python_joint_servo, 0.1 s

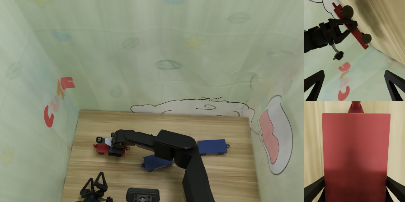R joints -59 -7 94 -60 -58 17 55, 390 194 61, 1 34 -94, 100 -3 0, 72. L joints -45 -23 -6 123 -112 -8 -16, 221 248 129, 98 -1 -21, -16 62 -76, 99. Camera 10 -37 1319, 47 3 -88, 5 -100 -1
right.servo_j([-1.028, -0.125, 1.644, -1.043, -1.015, 0.290, 0.954])
right.gripper.move(0.072)
left.servo_j([-0.788, -0.398, -0.112, 2.146, -1.950, -0.139, -0.278])
left.gripper.move(0.099)

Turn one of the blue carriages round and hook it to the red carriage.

right.servo_j([-1.065, -0.068, 1.652, -1.071, -1.008, 0.413, 0.928])
right.gripper.move(0.050)
left.servo_j([-0.705, -0.352, -0.199, 2.197, -1.964, -0.290, -0.185])
